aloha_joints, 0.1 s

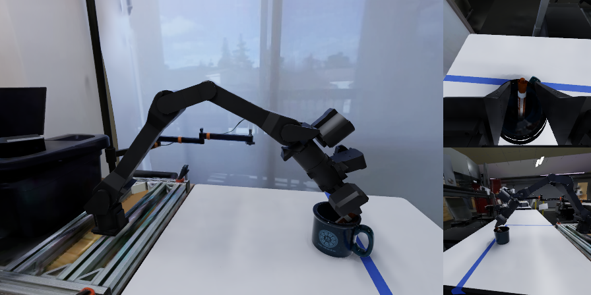R joints 8 129 101 -20 2 3, 587 78 119, 67 7 -74, 9 -100 -1, 42. Camera 380 -416 395, -19 94 -28, 98 19 -2
[0.140, 2.248, 1.770, -0.351, 0.028, 0.045, 0.49]

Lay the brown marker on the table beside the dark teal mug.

[0.138, 2.285, 1.800, -0.344, 0.026, 0.044, 0.42]
